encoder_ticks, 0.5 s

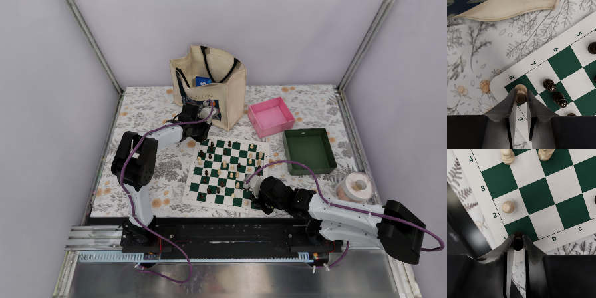R joints 58 57 19 -12 -2 0, 121 -104 36, 32 56 -76, 86 -51 -1, 12. L joints -21 112 71 -10 12 16, 429 111 48, 50 -42 -75, -66 -75 -1, 12. Camera -175 6 964, 50 2 -86, 0 -100 -2
2709,2691,2260,1913,2031,2044,12,1807,3327,2856,1937,2187,2226,12

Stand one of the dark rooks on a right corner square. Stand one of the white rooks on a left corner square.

2711,2691,2264,1923,2044,2050,0,1813,3331,2844,1944,2201,2235,0
